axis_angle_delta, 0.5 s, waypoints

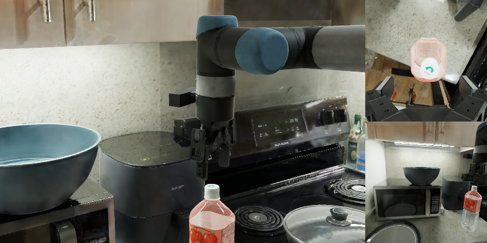R 472 -20 342, 1 0 -100, 13 -99 0, 85. Camera -36 686 648, 62 -75 -23, -77 -64 0

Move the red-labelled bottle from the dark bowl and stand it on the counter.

position: -1.6 0.0 4.9; gripper: 8.5
